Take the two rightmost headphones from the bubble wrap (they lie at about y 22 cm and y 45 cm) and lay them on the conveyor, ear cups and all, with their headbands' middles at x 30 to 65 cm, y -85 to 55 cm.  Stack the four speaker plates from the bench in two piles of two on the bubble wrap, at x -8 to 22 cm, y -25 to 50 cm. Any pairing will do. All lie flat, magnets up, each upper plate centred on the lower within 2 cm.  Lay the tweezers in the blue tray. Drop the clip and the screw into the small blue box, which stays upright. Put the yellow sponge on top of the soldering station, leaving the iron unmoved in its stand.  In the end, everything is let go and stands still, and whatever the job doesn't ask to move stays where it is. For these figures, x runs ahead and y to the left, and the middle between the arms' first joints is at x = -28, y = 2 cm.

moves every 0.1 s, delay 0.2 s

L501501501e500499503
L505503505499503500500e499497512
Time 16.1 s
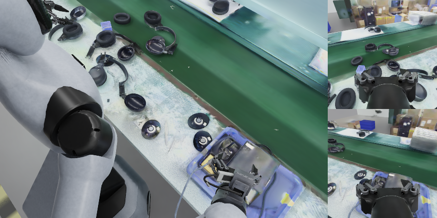C558 R556684322535559573591497459090e449653230 L401683486576558529537498407090e301650385

L510507509498506499500e498495526
L513512515498508499500e499492536
L517518519497510499500e501489546
L521523521497511500500e504486556
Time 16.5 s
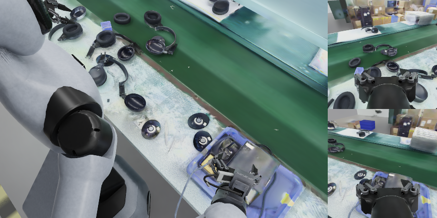C558 R556684322535559573591497459090e449653230 L404685488578558524531497405090e300648393

L522528523496512502500e509484562
L524532524496514503500e516482568
L525536526497514504500e524480570
L524540525498514507500e531479570
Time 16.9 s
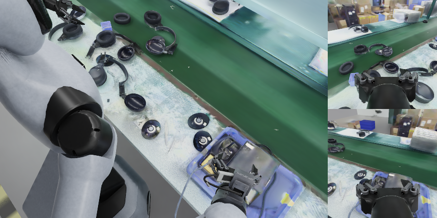C558 R556684322535559573591497459090e449653230 L415693496581559507513494401090e304643416

L522540524499515508500e539479568
L521538525501516509500e546479565
L519537526502515510500e552479559
L518533526503515511500e555481552
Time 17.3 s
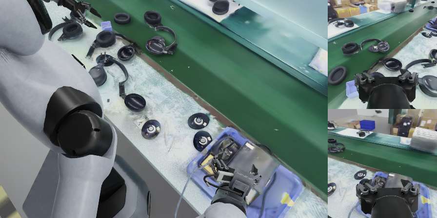C558 R556684322535559573591497459090e449653230 L426708505575565488490493401090e318634444

L516528526504514511500e557482544
L514521527506513510500e555482536
L513515525507512509500e552485528
L511510522506511508500e546488521
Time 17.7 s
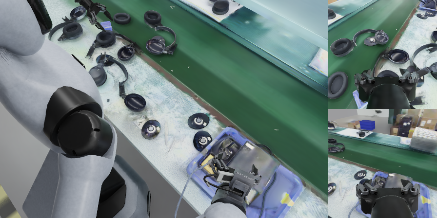C558 R556684322535559573591497459090e449653230 L435720514561576477469496405090e340627464

L510506519505509507500e539491515
L507505515505507505500e529494510
L503503508503504503500e517496505
L500502504e506499502
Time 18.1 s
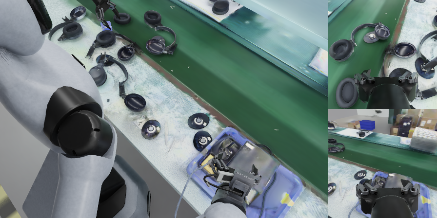C558 R556684322535559573591497459090e449653230 L440723522549584475454500411090e357622472

L499500502
hold
hold
hold
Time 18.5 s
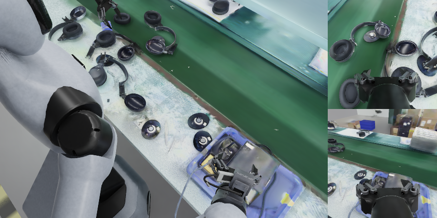C558 R556684322535559573591497459090e449653230 L441724523547585475452500412090e361621473

R501499502e502499500
R503498508500499499500e508497499
R505496518500497498500e517494498
R506494528501495498500e526491497
R507492536501493498500e534488497
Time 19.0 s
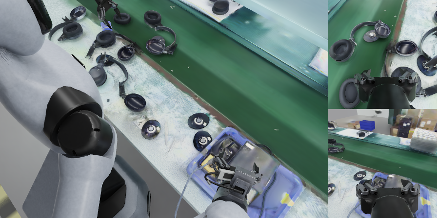C558 R557683325535558573591496459090e452652230 L441724523547585475452500412090e361621473

R507492543501492497500e542486499
R505492551501492497500e547484502
R501494559501491498500e553482506
R496495566501490499500e559480511
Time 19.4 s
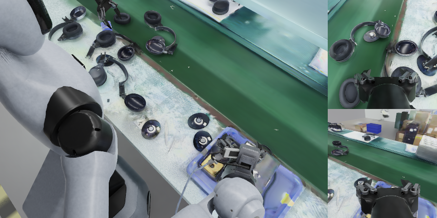C558 R560679341530555578595493468090e467647229 L441724523547585475452500412090e361621473

R491497571502490500500e562479517
R485500574502489500500e564479523
R478505576501489501500e565480531
R471508577500490503500e565480539
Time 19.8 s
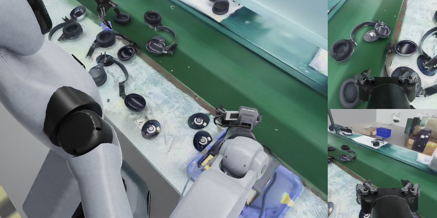C558 R559676369520552583598492481090e491639235 L441724523547585475452500412090e361621473

R462513576499491504500e562481546
R455517574499491504500e558484553
R447521570498491505500e554487559
R442526564496492505500e548487565
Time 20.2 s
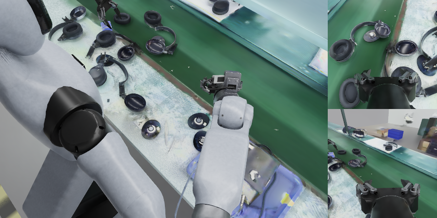C558 R547679401507552585600496494090e517631251 L441724523547585475452500412090e361621473

R438529557495493505500e542490569
R433533549494493505500e534494572
R431537540493494505500e527497573
R430538532492495504500e520499573
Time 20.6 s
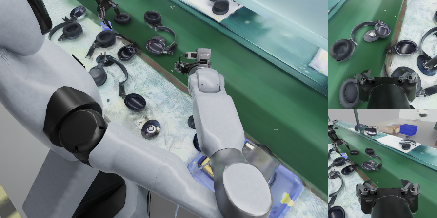C558 R523689428495557582600503504090e536627278 L441724523547585475452500412090e361621473

R431539523491495503500e513501572
R432537515491495502500e506503568
R437536508491495501500e501504564
R441533503491495501500e497505559
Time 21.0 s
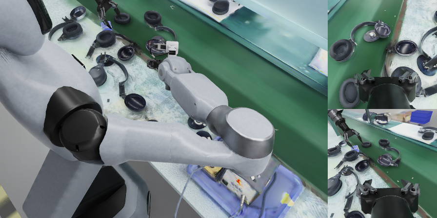C558 R495704440486565575599510510090e544626308 L441724523547585475452500412090e361621473

R448531499492496500500e493505552
R455527496493497499500e492505546
R462523493494497499500e491505538
R470517493495498499500e492504529
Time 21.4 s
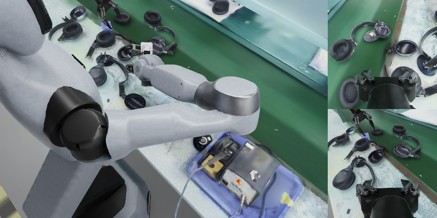C558 R472717442482573566598512514090e543628331 L441724523547585475452500412090e361621473

R479513494496499499500e493504521
R487507496e496502512
R495504498e499501504
R498502499
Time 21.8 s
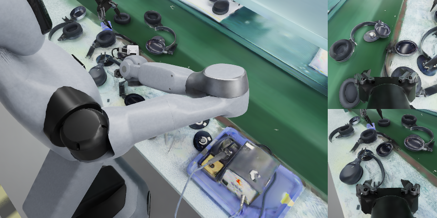C558 R461723440481577560598511516090e541629342 L441724523547585475452500412090e361621473

hold
hold
hold
R498507504499499500460 L504507498500500500460
R496513509499499500460 L507514496500500500460
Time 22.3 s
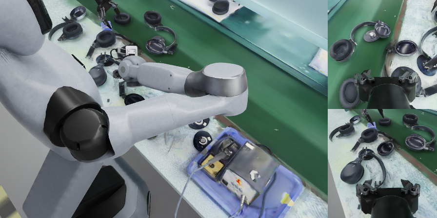C558 R460724440481578560598511516090e540630344 L441724523547585475452500412090e361621473

R495519513500500500466 L510520493500500500460
R495521515500500500485 L512521492500501500470
R495521515500500500495 L512521490499501500482
R496519515 L512520491499501500492
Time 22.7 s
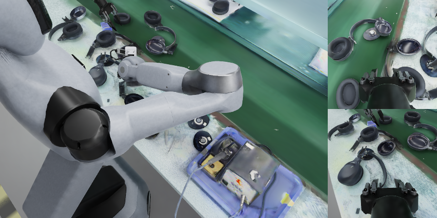C558 R458729444481578560598511517049e538633348 L443730522546585476453501412043e363623474

R496518513e491505517 L511519494
R497517513e491503517 L511517494
R499514510 L509513495
R500511508 L507510496
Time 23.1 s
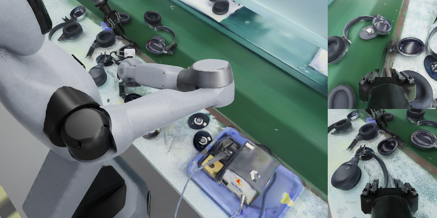C558 R456737449481578560598512517047e535637355 L447738519546585475452500412031e368626475

R499506504 L505504498
R500502502 L503501499
L503499500
L503499500
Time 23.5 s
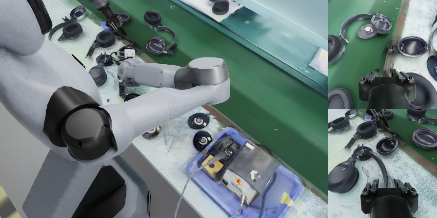C558 R456740452481578560598511517047e533639358 L449742518546585475452500412031e370627476

L503499500
L502499499
L501500499
hold
R500500500500500500460 L501500499500500499470
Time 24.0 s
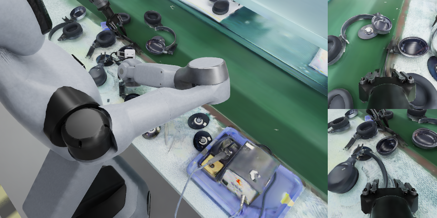C558 R456740452481578560598511517047e533639358 L449741518546585475452500412031e370627476

R500500500500500500460 L501500499500500499470
R500500500500500500466 L500500499500500500481
R500500500500500500485
R501500499499500500494
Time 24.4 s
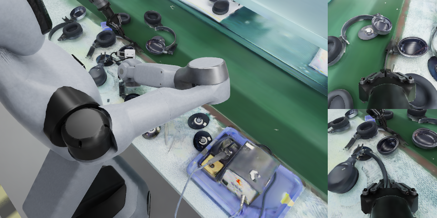C558 R456740452481578560598511517012e533639358 L449741518547585475452500412004e370627476

R501500499499500500494
R501501499500500500494
hold
hold
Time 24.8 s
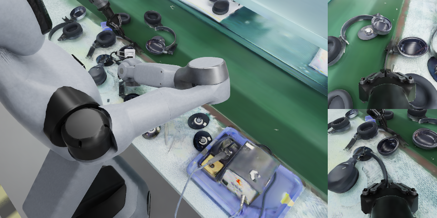C558 R456740452481578560598512517007e533638358 L450741518547585475452500412004e370627476

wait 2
R500489499
R500477499
R502459502 L499491500
R503449503 L499481500
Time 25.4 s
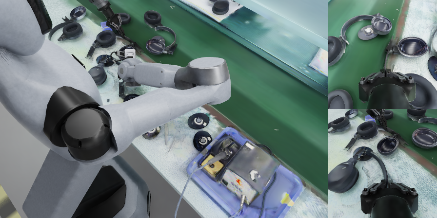C558 R456738451481578559598512516007e534637357 L450741518546585475452500412004e369627476

R509443503502501499496 L502467500500499500497
R513442500 L504460498
R520442499502502499496 L509454495500497499497
R525443498502502499496 L511454493500495499497
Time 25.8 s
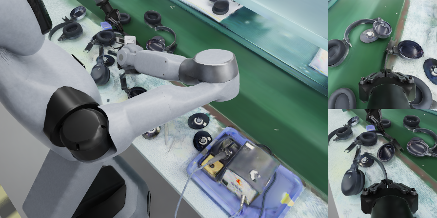C558 R459721450482579559598511515005e537626351 L449732518546585476453500412004e365623474

R534450495502502499496 L516453488500494499497
R541457493502502499497 L520453485500492499497
R550471490502503499497 L527457479500491499497
R554481489502503499497 L531461474500490499497
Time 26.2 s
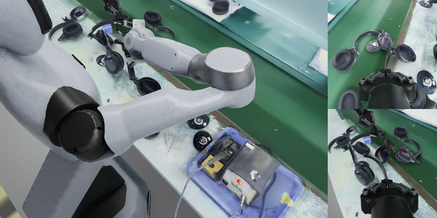C558 R472701447485579559599510512005e540614338 L453714516548586480462500407004e357617471

R558493487501503498497e501484457 L536471464500490498497
R560498488501503498497e498483462 L538479459500490498497
R563501488501503498497 L539491455499491499497
R563502487501503499497 L541496456499491499497
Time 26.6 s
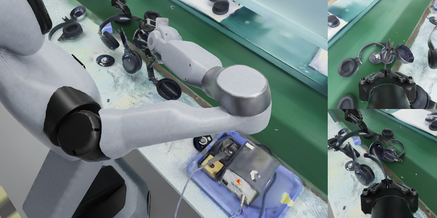C558 R494696441488579560599508509005e542609319 L465701506551585490480501402004e352613469

R562502487501504499497e496492472 L544502460499490500497e527485507
R562501488501504499497e494487478 L548504466500490500497e539480509
R563500488501503498497 L549507481501489501497
R565501487501503498497 L551510491499488501497
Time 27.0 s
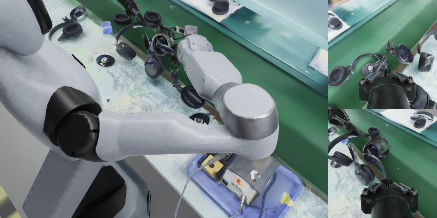C558 R519699434491579561600507506005e541608306 L483699491554584499497500400004e359611470

R564501487500503498497 L552511504499488501497e562485506
R564500488501504498497e496490495 L552510516500488500497e565483501
R564499488501504498497e496487499 L548510527502488501497
R565501486500503497497 L546511531501489500497
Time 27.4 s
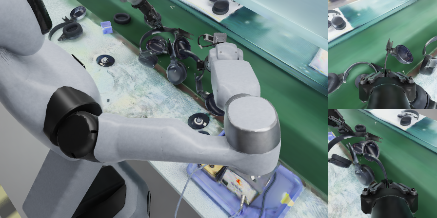C558 R543701428494579561600505502005e540607299 L505703488552585507515499401004e381606473

R564500488501503498497 L547511530500489499497
R564501488501503499497 L548510532500488499497e562502487
R565502486501504498497 L549510530500488500497e565503482
R565502487501504497497e502501515 L547509533502489501497
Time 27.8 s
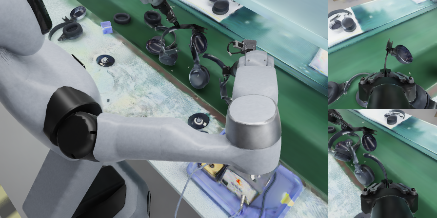C558 R568702421498579561600504499005e540605299 L524708499550585516531499405004e404607472

R559508492500502498497e504504523 L539518521501490500497
R557514495500502498497 L534525506500491499497
R547523502 L519529488500495499497e525516490
R537529507 L507529480e513508494
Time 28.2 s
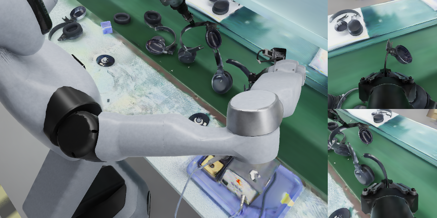C558 R592706416501579561600502495005e541608306 L541713507547585523545500410004e426612465

R525533512 L496533481
R518536511 L497534481
R513536513 L498532484
R511534515 L499531487
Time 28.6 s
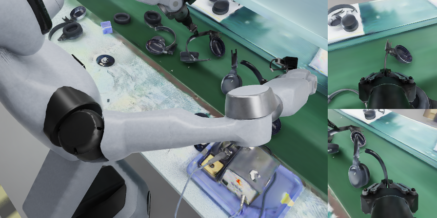C558 R606718418503579562600501494006e544618318 L545724501547584526547501412004e432617463

R509524514 L499527491
R507517512 L500523493
R505506508 L501511498
R501500506 L500504500
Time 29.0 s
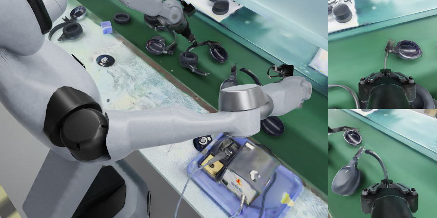C558 R609732422503579561600501494005e544629328 L544735496547585525547500412004e434622462

R500496505
R499496505
R499496505
R499496505
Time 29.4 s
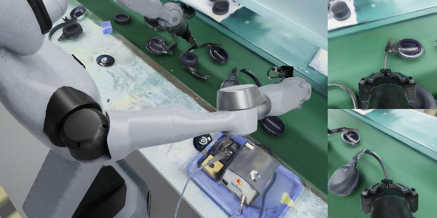C558 R610733423503579561600501494005e544632330 L544737495546585525547500412004e435624462

R500497504
R500498503
R500498502
hold
hold
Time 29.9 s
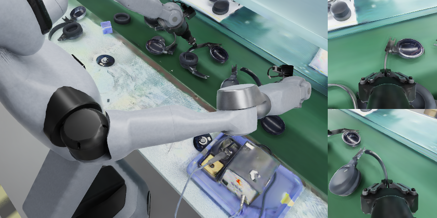C558 R610733424503579562600501494005e544632330 L544737496547585525547500412004e435624462

R500500500500501500540 L500500500500500500532
R500500500500501500540 L500500500500500500532
R500500499500500500540 L500500500500500500525
R501500498500500500527 L500500500500500500507
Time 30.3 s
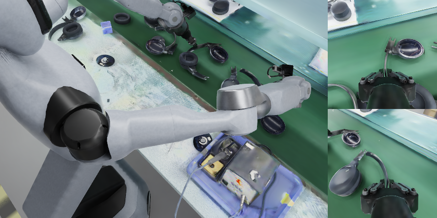C558 R610732425503579562600501494022e544632330 L544737496547585525547500412019e435624462

R501501498500501500515
R500501499499501500506
hold
hold
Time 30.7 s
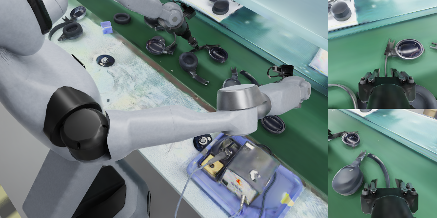C558 R610733424504579562600501493057e544632330 L544737496547585525547500412035e435624462

hold
hold
hold
hold
R500490497 L498489498
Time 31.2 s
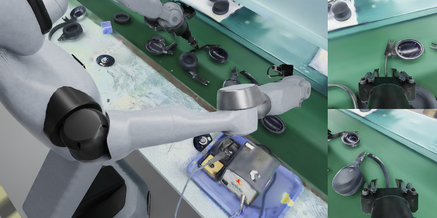C558 R610732424504579561600501493058e544631330 L544737496547585525547500412035e434623462

R500479494 L496478497
R499464489 L491462493499502500500
R495457484 L487453489499504500500
R474469479497499500500 L471465477499514501500
